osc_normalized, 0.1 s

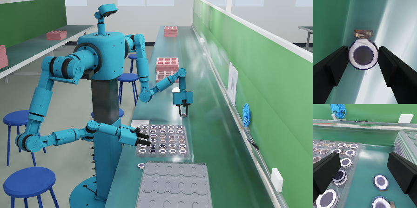R 367 -236 130, 84 43 -34, 46 -89 0, 68. L 374 459 26, 11 -17 -98, -85 -53 -1, 42. Camera 938 -1680 900, -32 88 -34, 94 34 0

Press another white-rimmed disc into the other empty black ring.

[0.000, 0.000, 0.000, 0.000, 0.000, 0.000, -0.88, 0.002, 0.000, -0.003, 0.000, 0.000, 0.000, -0.07]
